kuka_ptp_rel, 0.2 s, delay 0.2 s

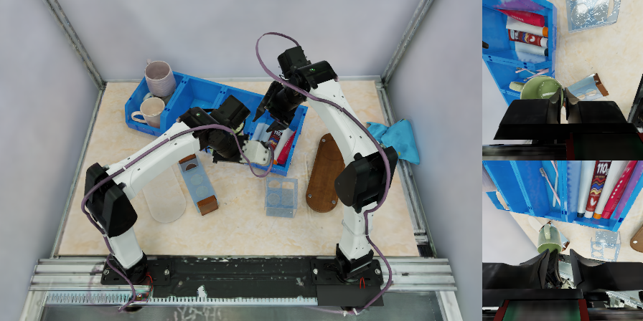R joints 23 112 119 -72 -15 52, 375 -71 236, 26 41 -87, -37 -79 -48, 47. L joints -45 102 97 -62 8 59, 292 22 179, 16 -37 -92, -94 22 -25, 7. Camera -159 -26 964, 49 2 -87, 0 -100 -3

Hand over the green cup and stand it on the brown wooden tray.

R: PTP_REL {A1 0.26, A2 0.56, A3 0.42, A4 0.19, A5 -0.26, A6 0.35}
R: GRIP(45.7)
L: PTP_REL {A1 -0.35, A2 0.45, A3 0.62, A4 -0.38, A5 -0.15, A6 0.39}
L: GRIP(0.0)
